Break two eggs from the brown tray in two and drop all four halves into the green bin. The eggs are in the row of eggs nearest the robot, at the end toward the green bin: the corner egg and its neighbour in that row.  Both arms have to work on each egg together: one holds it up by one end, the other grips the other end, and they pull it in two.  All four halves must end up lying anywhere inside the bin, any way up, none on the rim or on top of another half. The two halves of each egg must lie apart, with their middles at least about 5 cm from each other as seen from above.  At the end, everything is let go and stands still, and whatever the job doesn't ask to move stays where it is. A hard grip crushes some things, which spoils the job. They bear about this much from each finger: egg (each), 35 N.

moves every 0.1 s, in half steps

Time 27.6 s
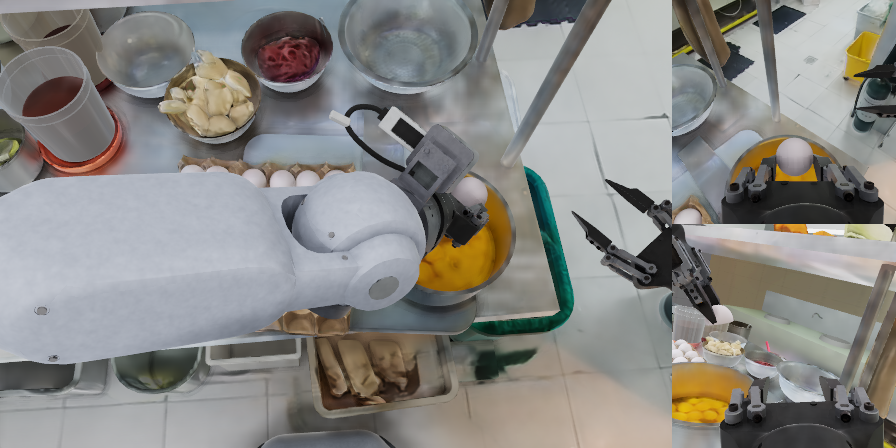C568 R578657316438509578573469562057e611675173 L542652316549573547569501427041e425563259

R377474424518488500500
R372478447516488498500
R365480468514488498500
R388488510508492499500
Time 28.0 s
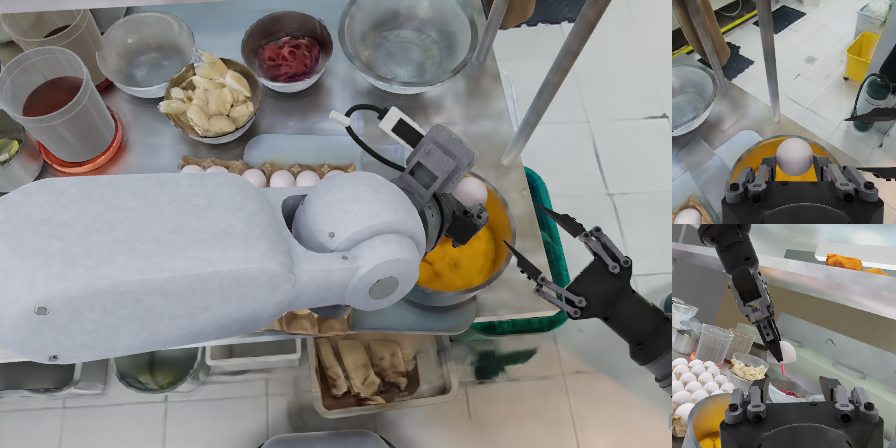C568 R554652308433501574568463563057e604678167 L542652316549573547569501427041e425563259

R414494541
R442498541
R460500527
R473500523
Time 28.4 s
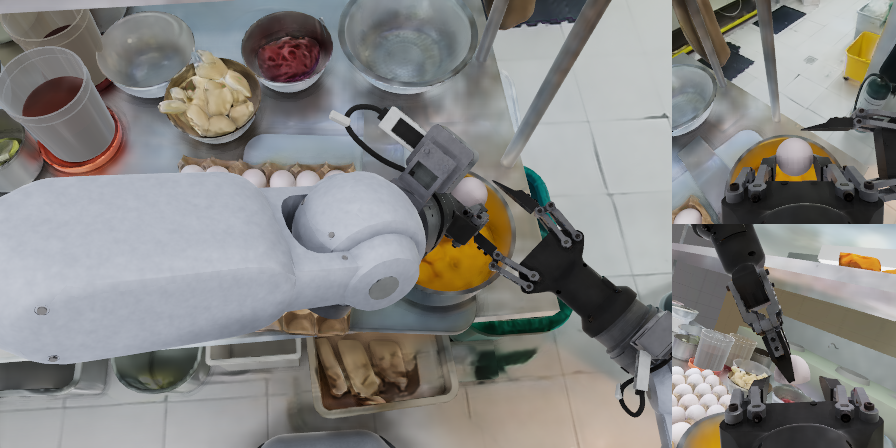C568 R543652315432501573568462563057e610678175 L542652316549573547569501427041e425563259

R475500521
R485500510502498500460
R494500501500498500460
R502502502500500500460
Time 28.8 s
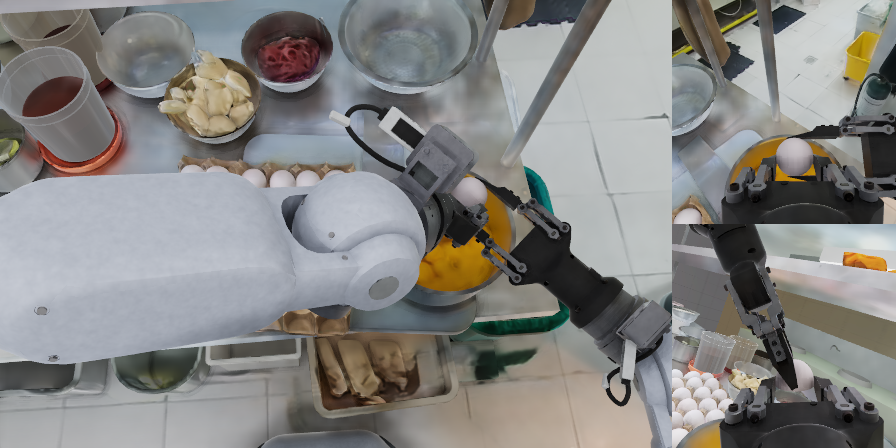C568 R540652317431500573567462563042e613677179 L542652316549573547569501427041e425563259

R502502502500500498460
R502502502500500498460
R502502502500500498460
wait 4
L500500500498500500514
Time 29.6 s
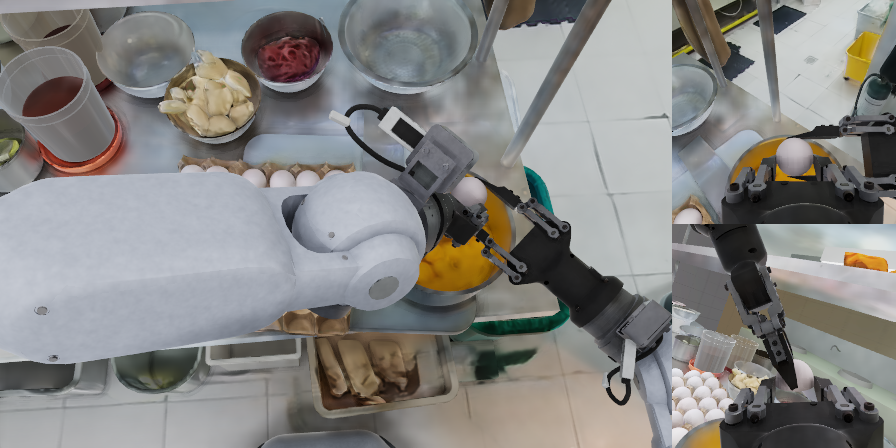C568 R540652317431500573567461564042e613677179 L542652316549573547569501427041e425563259

L500500500498500500507
L500500500500500498505
R496496498
R496496498
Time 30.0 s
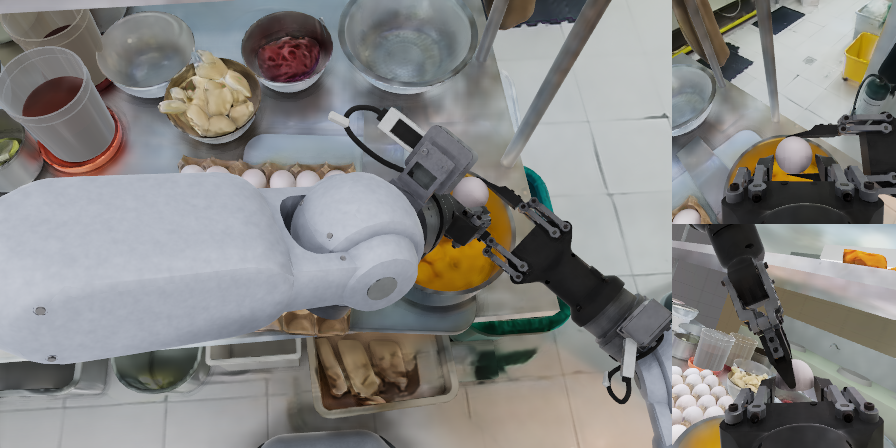C568 R541652318432501573567461563042e613677179 L542652315550573547568501427048e424563259

R496496498
L489484493
L480470481
L454452464500504502500e430510479
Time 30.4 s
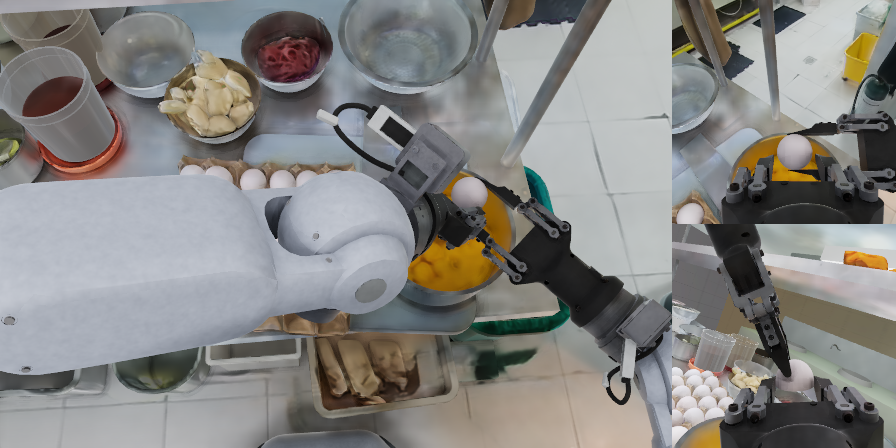C568 R540652317431500573567462563042e613677179 L540650314550573547569500427048e422562257

L430446451499510506500e405514468
R516500484 L405474453495520509500
R532500468 L388510459494528515500
R573506465498504502490 L379540466490528517500
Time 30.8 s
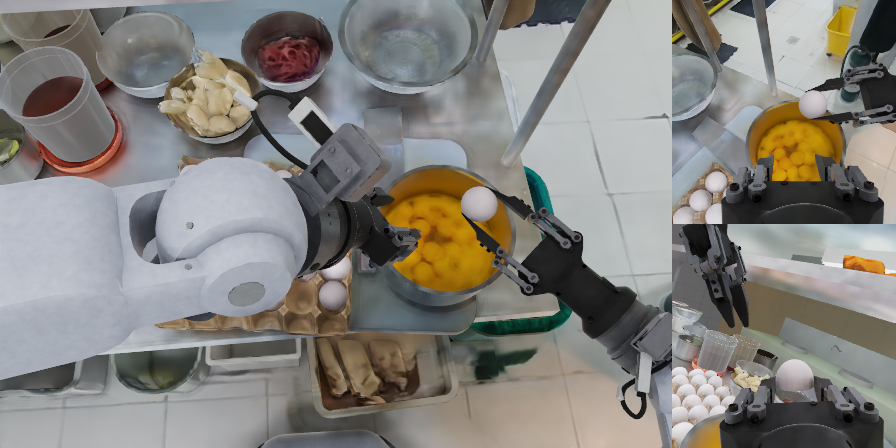C568 R545652313431500572567462564042e610678174 L519646304550579535555503417048e400568249

R605510467496508503490 L383554467488530519500e482448373
R628520509492512503490 L386574479491528523500e497460413
R633524546489514505490 L393594484493528523500e485500478
R633526564489514505490 L432618483489528519500
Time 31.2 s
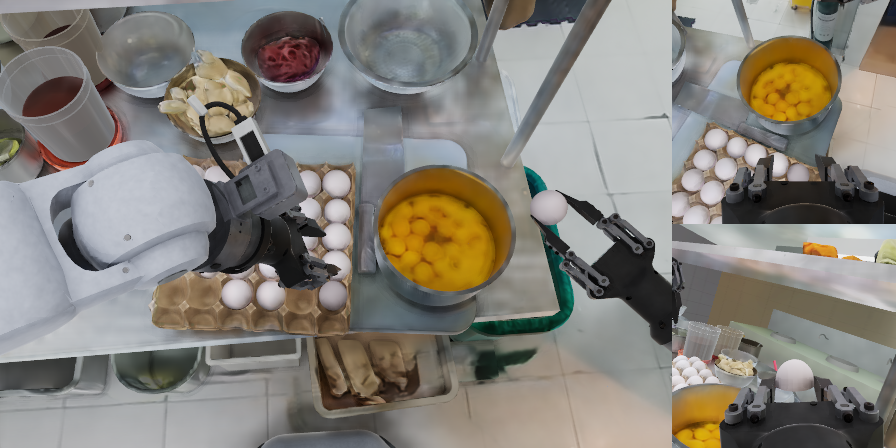C568 R568655316436502577572467561042e609676172 L499661299543588520535504406048e397564238

R631526565489514505490 L464628485488526517500
R629532565487514504490 L485626488488522515500e552502569
R625540565487516506490 L495614491491520511500e569492561
R617560560487516506490 L494582499495514509500
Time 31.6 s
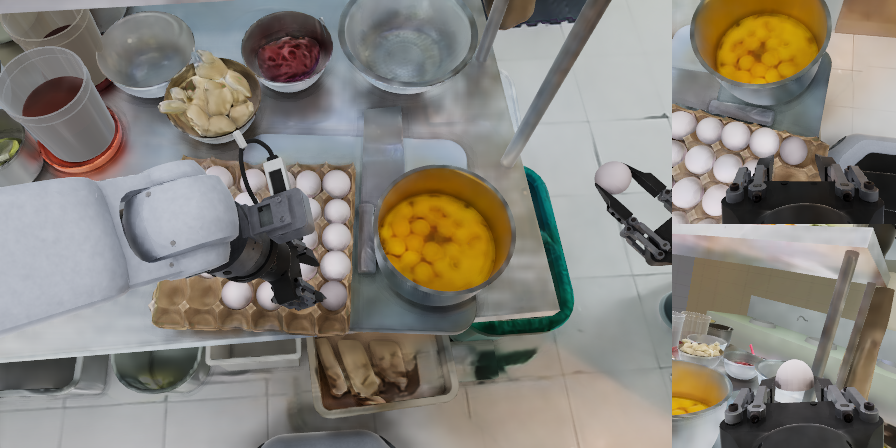C568 R590660327443506582578473557042e616673180 L496682298538592509520501402048e403565249

R612576557487518506490 L494556499497508508500
R595600549485518508490 L500524502e544480504
R578616538483518508490 L500508500e544472490
R551634525483518508490 L495500505
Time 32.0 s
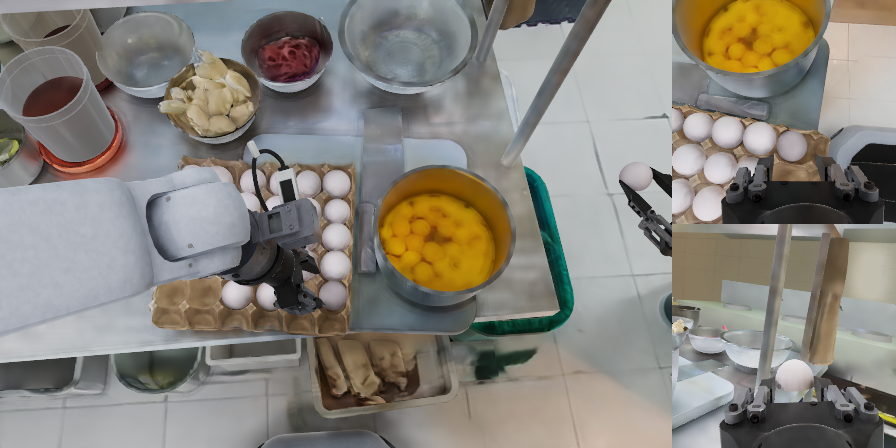C568 R611681338454512588587483547042e619672185 L496690297535593506516500401048e411563252

R534638517485516506490e491526509 L498500504
R513646506485514508490e483536504
R506644503487514508490 Le522484489
R494646499489512507490 Le524484489
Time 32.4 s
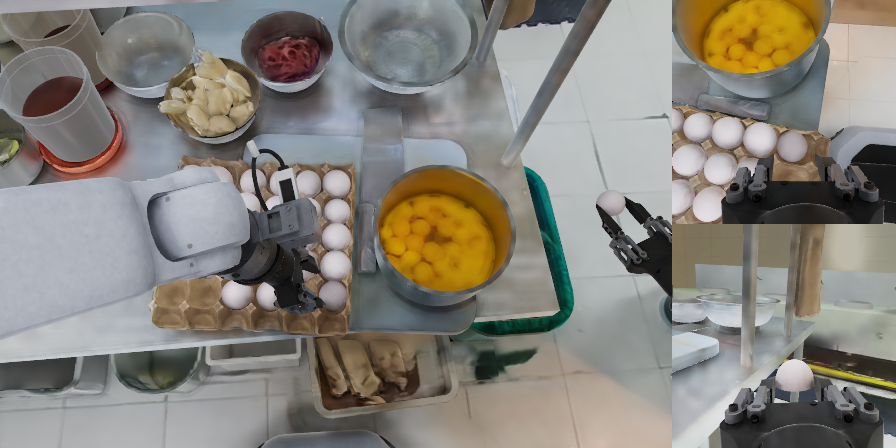C568 R614706340462518591591490540042e617677186 L496690297536593506516500401048e413562251

R490646499489512505490 L496500501
R482646498489510505490
R478642499491508505490
R474644499493506505490
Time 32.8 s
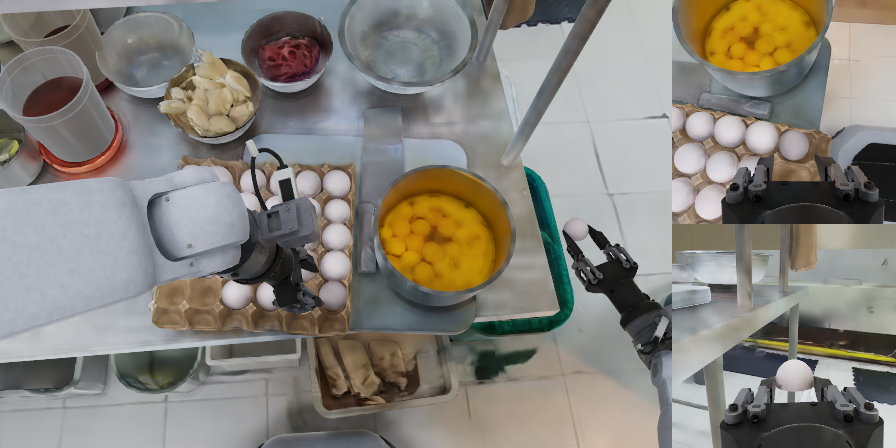C568 R610738340469523592594496533042e610687190 L496689298535593507516501401048e414561251

R472644498494506503490
R468644498494506501490
R464642497
R464642497496502503490
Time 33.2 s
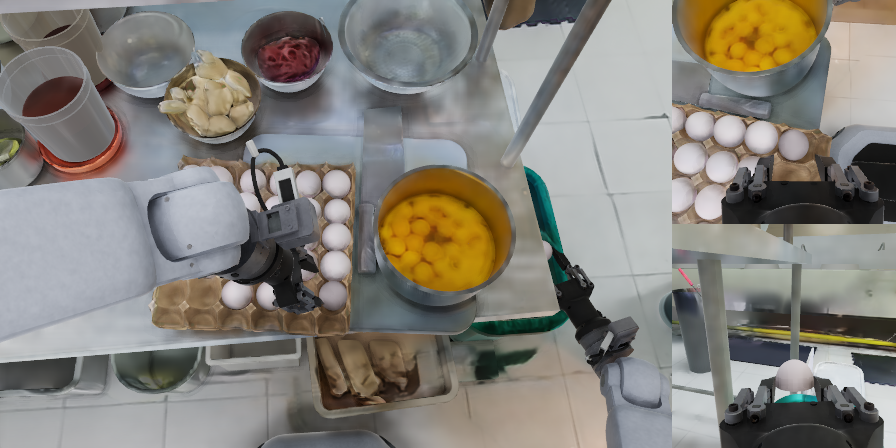C568 R604765339471524593595497530042e601699197 L496690298535593507516501401048e414561251

R464644497496502503490 Le511494495
R466632500e435558562 Le509494495
R468624498496504501490e437550568
R482590500496504501490
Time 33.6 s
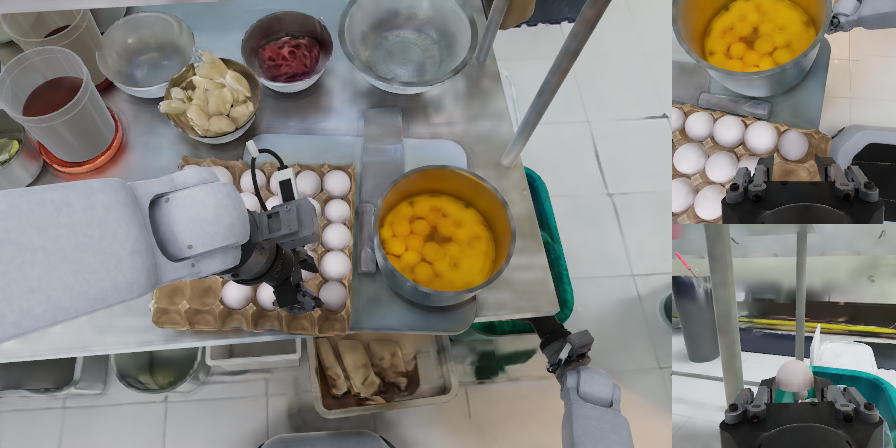C568 R598787339472525593596498529042e591709208 L496690298535593506516501401048e415560250

R486564496
R494530499
R494514499
R496504499
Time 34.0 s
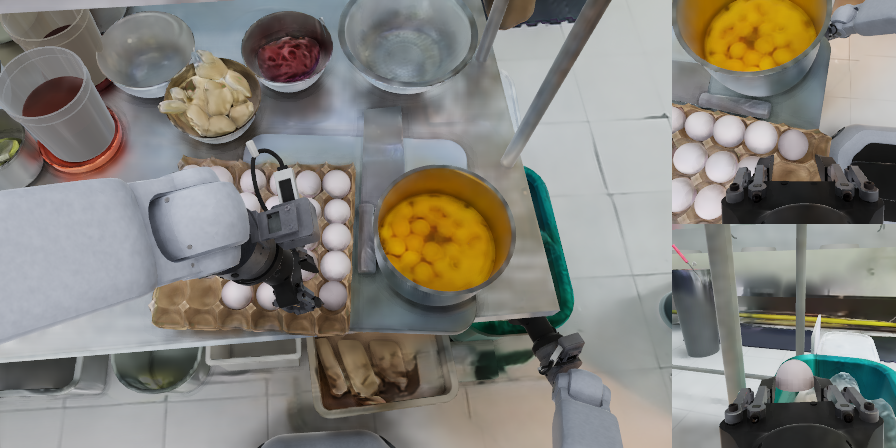C568 R597795339473526593596499528042e588711214 L496690298535593506516501401048e415560250

R496502499
R496502499
R494502499
R496502499
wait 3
R498502500500500500517 L510524501
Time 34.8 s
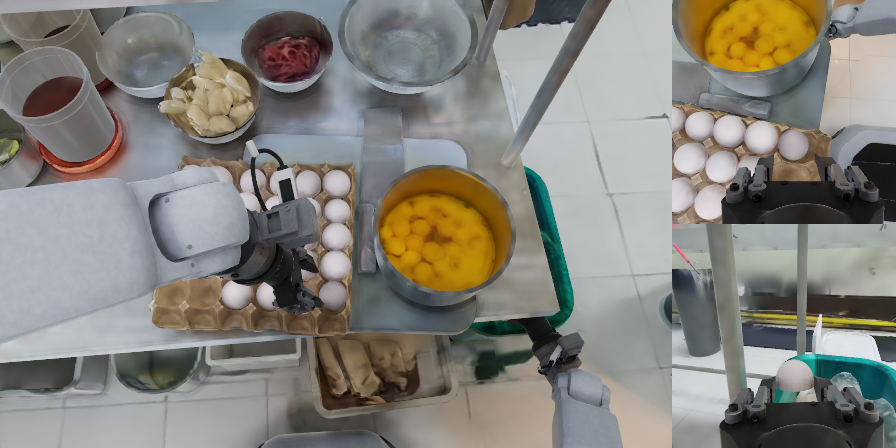C568 R596795339472526592596499529042e588711213 L496690298535593507516501401048e416561251

R498502500500500500517 L518548502
R506478501500500500515 L520556501
R514456500500500500505 L518546500e500534550
R528414500 L516534502e490534543
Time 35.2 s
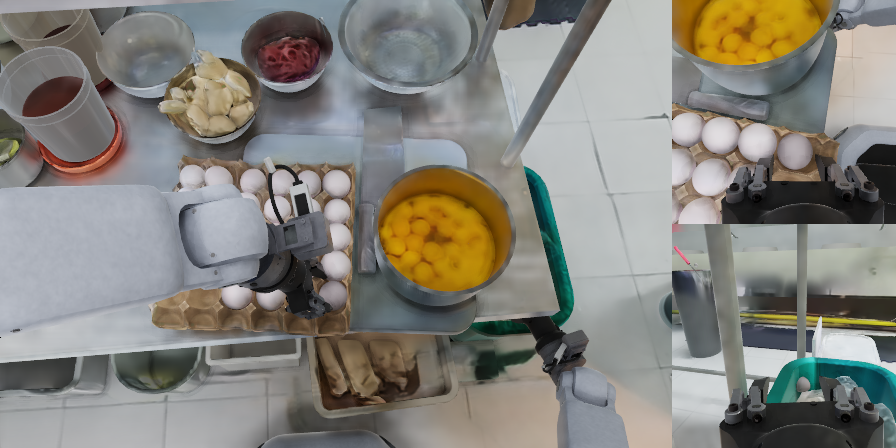C568 R597790339472527592596500529057e590709209 L499700298535593507516501401048e419565259

R532386500504498499500 L516526500
R536362503506496499500e539462432 L510514503498500498460
R538358503e536460438 L504504501498500500460
R536354503504498499500 L502500502500500500460
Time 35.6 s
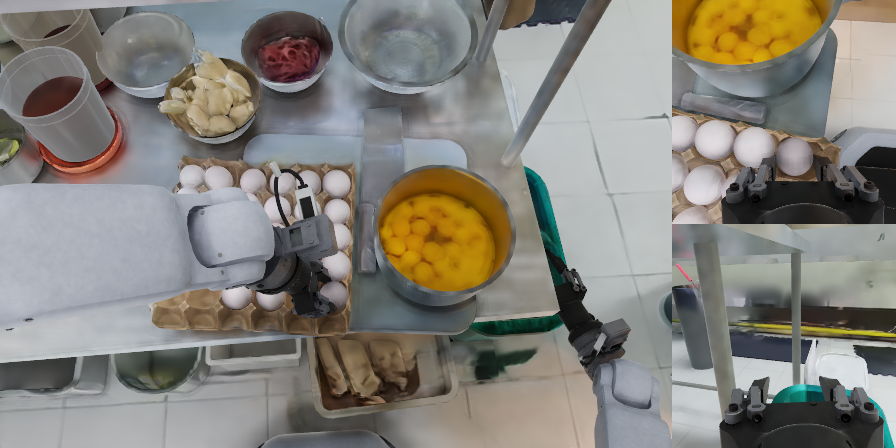C568 R605765339471526592595499530057e598701197 L500702298536593506516500401041e418568262

R536354503504496497500 L500500502500500500460e487510506
R532356502506496497500 L500500502500500500460e485510506
R528358500507494495500 L502500500
R520358499507492495500 L502484500
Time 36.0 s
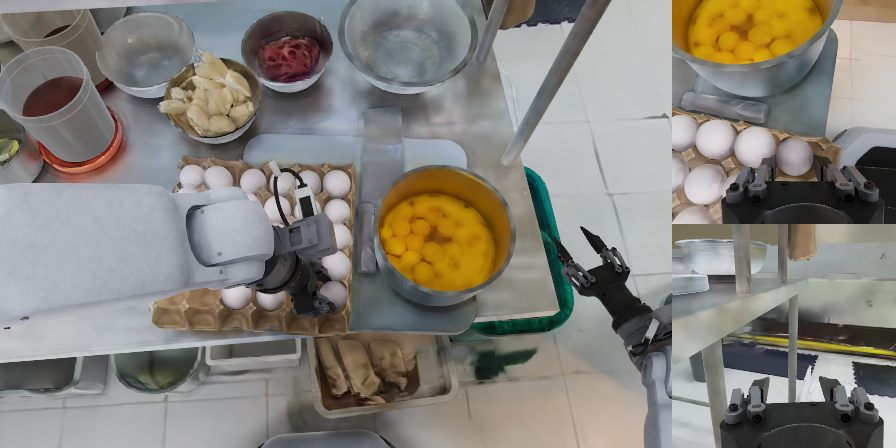C568 R611736339469523592594496533057e607691189 L500702298535593506516500401041e417568262

R520354501509492495500 L502466500
R514356500509490495500 L501442504
R510358499509488495500 L501430506
R504354499513486494500e520470499 L503402506505492495490
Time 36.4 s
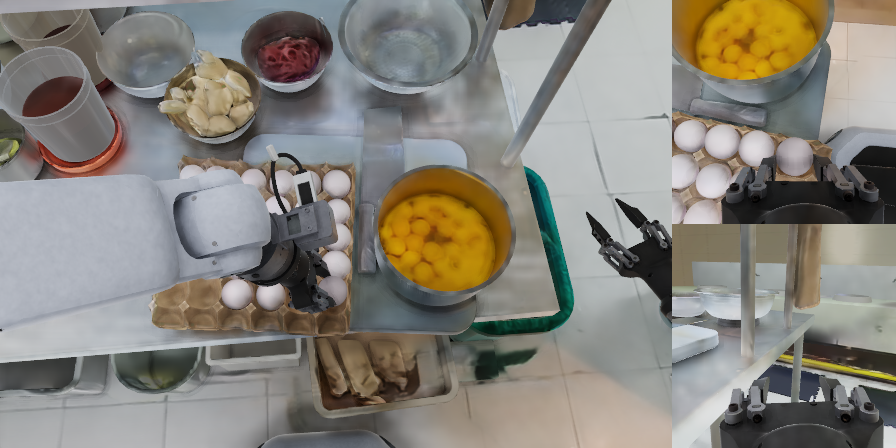C568 R613708339462519591591492540057e613682187 L500691298535593505517499402041e415564255

R500356498513486492500e520474503 L503378506507486491490
R489358491513486492500 L524370515512472481490e481454395
R474358483515484492500 L546376522515458474490e499454397
R450374467517482492500 L568410533515460478490
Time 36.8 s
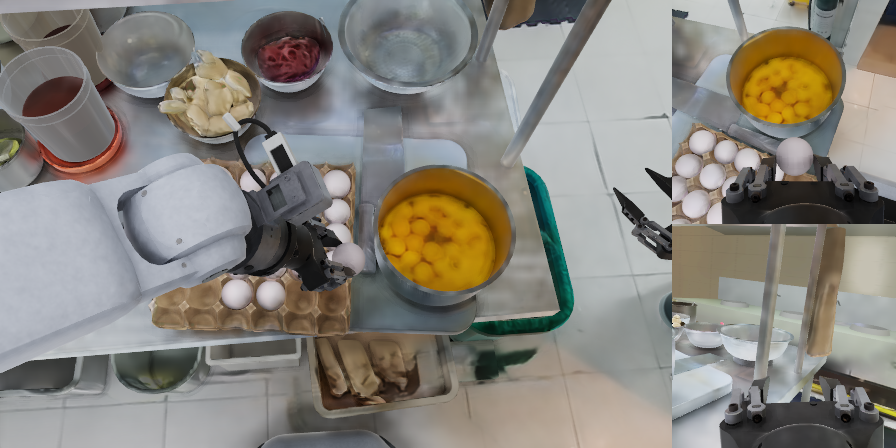C568 R609680337453512587586483549057e616678186 L507667302545586522541502409041e413556239

R431386455517482492500 L596436539515464480490
R409412442515482494500 L615460545512470481490
R396432434515482492500 L621470548510476483490e567504555
R384458427513482494500 L613480545508478487490e551518573
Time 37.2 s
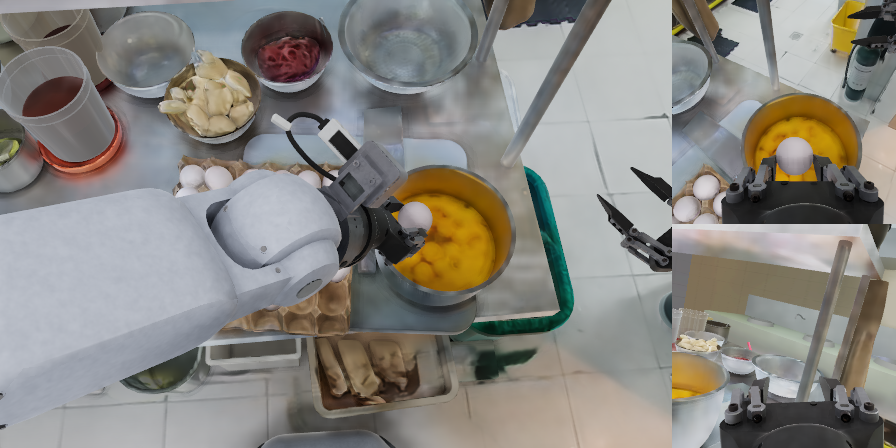C568 R591663325442505582578473557057e611679179 L529659312548578540561503421041e427553241

R381472424513484494500 L608482536506480485490
R377482424511486493500 L580486522506488489490
R377484424511486493500 L551490515503492494490e509526554
R380488442511486493500 L525492509e476534557
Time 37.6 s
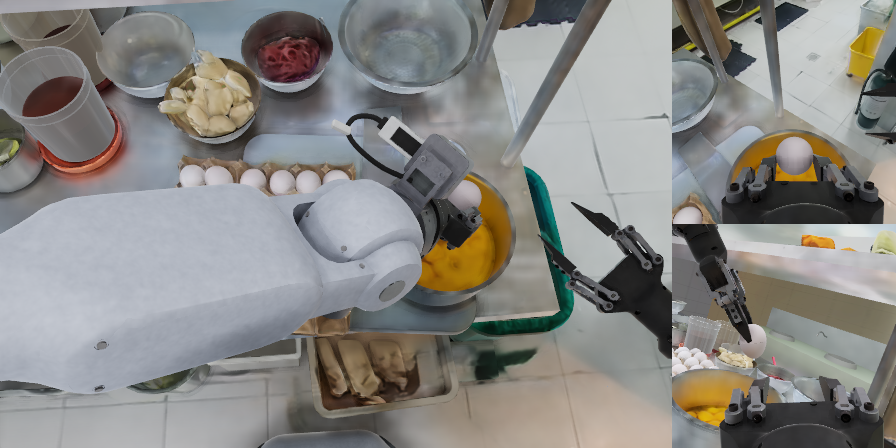C568 R567660310435502576571465562057e602683169 L543658317548573548569502428041e434556251

R386490459509488495500 L514494498
R417494489504494499500 L504494499
R446496511 L502494500e469528536
R476498513 L500496500e469528536
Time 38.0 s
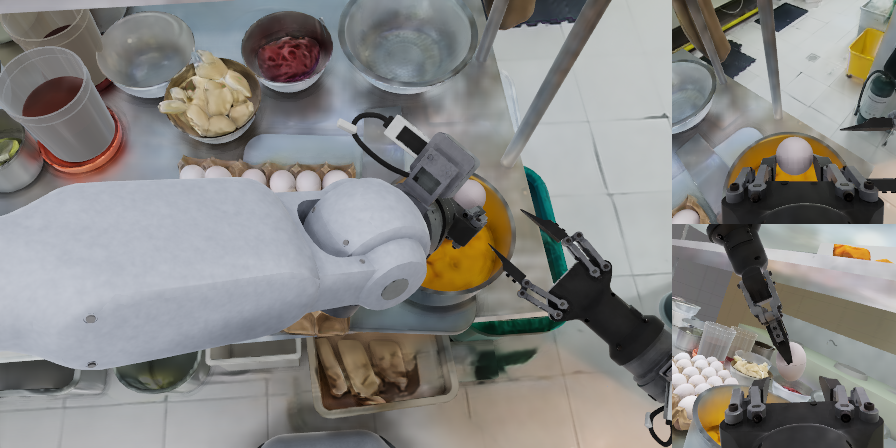C568 R554659308433501574568463563057e599684167 L543657317548573548569502428041e431560256

R490498503 L504496497
L500496500
L498498502
hold
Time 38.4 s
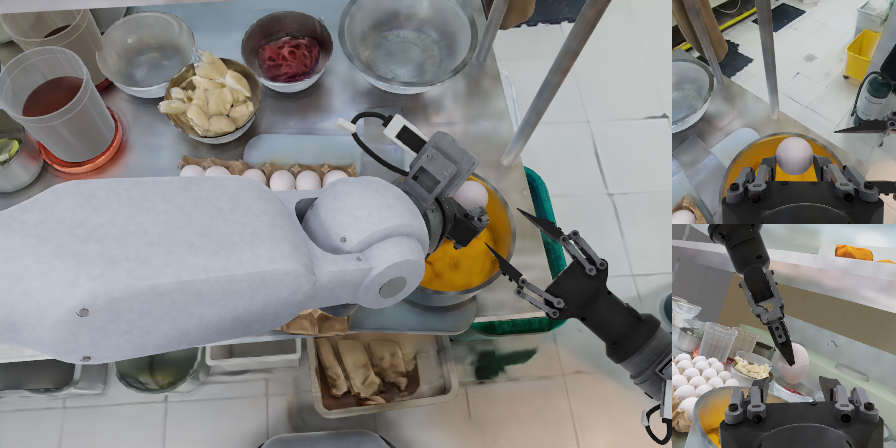C568 R552659309432501573568462563057e600684168 L544657317549573547569500427041e430561258

hold
hold
R484500518
R469502536
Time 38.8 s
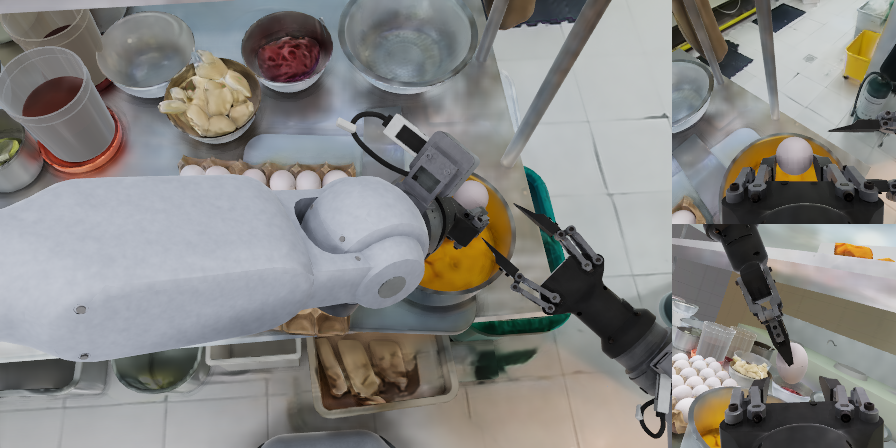C568 R552659310433501574568462563057e601684169 L544657317549573547569500427041e429562259

R459502539
R461502539
R468500530
R475500523
